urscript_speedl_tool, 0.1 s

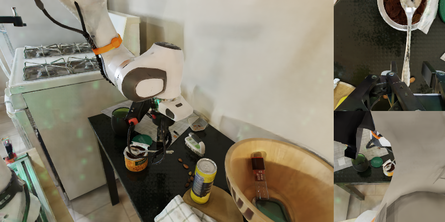R 3 443 454, -2 100 1, 8 0 100, 42. Camera 537, 2 54 84, 100 -5 0

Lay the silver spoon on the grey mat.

speedl(in_tool([0.001, 0.000, 0.029, 0.00, 0.00, 0.00]), a=5)
rq_move(133)
